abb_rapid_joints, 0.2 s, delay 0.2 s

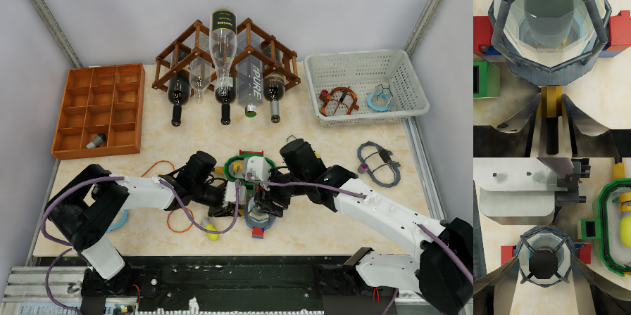R joints 40 68 43 -24 -30 -32, 187 -63 121, 11 76 -64, 99 -13 1, 54. L joints -42 98 38 11 43 39, 193 -4 19, -11 -83 -54, -99 13 0, 20. Camera -153 -37 957, 48 4 -87, 0 -100 -4
T_ROB_R: MoveAbsJ [40.3,67.9,43.1,-24.3,-30.3,-32.1], vmax, fine, tool0;
T_ROB_R: g_MoveTo 53.7;
T_ROB_L: MoveAbsJ [-42.1,97.6,37.9,10.5,43.2,39.0], vmax, fine, tool0;
T_ROB_L: g_MoveTo 20.0;

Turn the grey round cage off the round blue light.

T_ROB_R: g_MoveTo 49.8;
T_ROB_L: MoveAbsJ [-42.4,97.9,37.5,10.7,42.1,38.8], vmax, fine, tool0;
T_ROB_L: g_MoveTo 0.0;
